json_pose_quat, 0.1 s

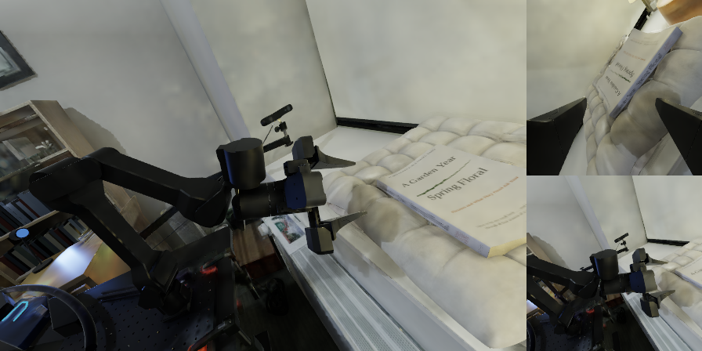R 449 -91 186, 95 -10 -29, -29 -58 -76, 79. Camera 322 -384 411, -1 91 -42, 91 -17 -38
{"arm": {"position": [0.449, -0.091, 0.186], "rotation": [0.237, -0.700, 0.392, -0.548], "gripper": 0.079}}

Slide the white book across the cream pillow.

{"arm": {"position": [0.464, -0.094, 0.188], "rotation": [0.218, -0.720, 0.369, -0.545], "gripper": 0.080}}
